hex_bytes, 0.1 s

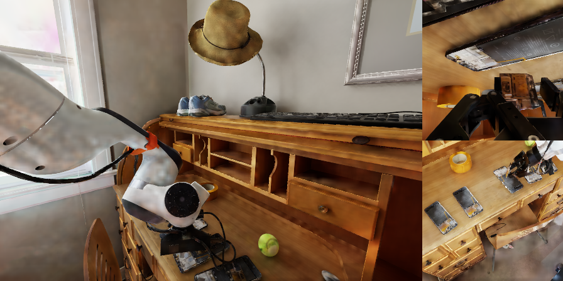R -106 404 574, -12 65 75, -99 -2 -15, 46. Camera 638, 0 19 98, 100 0 0

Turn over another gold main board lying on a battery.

8268028257FC7F97F5EC7
